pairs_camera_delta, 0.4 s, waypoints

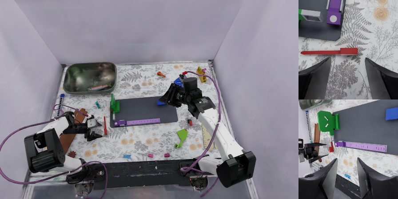R 76 2 833, -58 -19 79, 74 29 61, 38. L -287 182 944, 84 8 54, 22 85 -48, 63. Camera 966, 1 -48 -88

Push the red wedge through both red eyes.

R: rotation rx=-0.1 ry=+0.0 rz=+0.0 grip=+1 | L: position x=+21 y=+2 z=+11 rotation rx=+0.8 ry=-0.3 rz=-0.3 grip=+1
